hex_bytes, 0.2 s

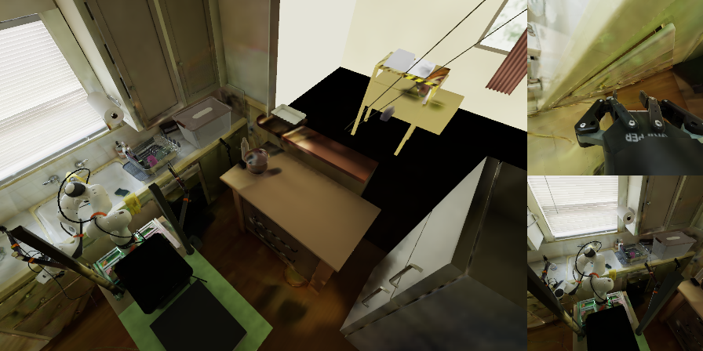R -1448 1711 516, -63 78 -7, 71 61 35, 50. Camera 1649, 0 77 64, 100 0 0

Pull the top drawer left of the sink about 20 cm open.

75A7409B7864898699661
